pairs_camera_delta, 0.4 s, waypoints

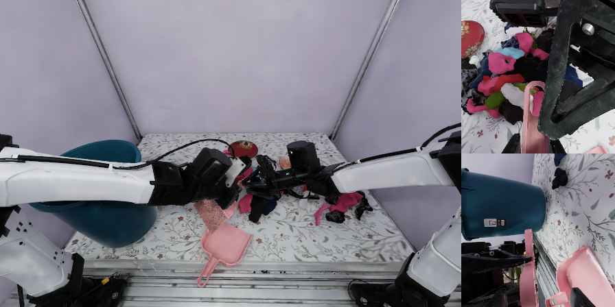R 56 106 538, -95 25 21, 32 62 71, 49. L 17 107 530, 55 15 82, 61 60 -52, 21. Camera 579, -1 -77 -64

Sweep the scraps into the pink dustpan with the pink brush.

R: position x=-5 y=-10 z=+1 rotation rx=+2.2 ry=-0.3 rz=+1.5 grip=-1 | L: position x=-1 y=+1 z=+1 rotation rx=-0.1 ry=-0.5 rz=+0.3 grip=-21
